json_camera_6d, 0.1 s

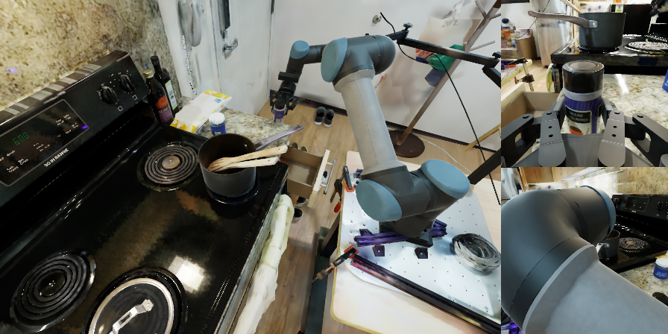R 129 -249 1027, -32 84 -44, -94 -25 21, 42. Camera 845, 0 -65 -76
{"arm": {"position": [0.129, -0.249, 1.027], "rotation": [-0.064, -0.482, -0.874, -0.945, -0.253, 0.208], "gripper": 0.042}}

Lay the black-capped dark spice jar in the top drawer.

{"arm": {"position": [0.129, -0.251, 1.026], "rotation": [-0.062, -0.481, -0.875, -0.944, -0.255, 0.207], "gripper": 0.002}}
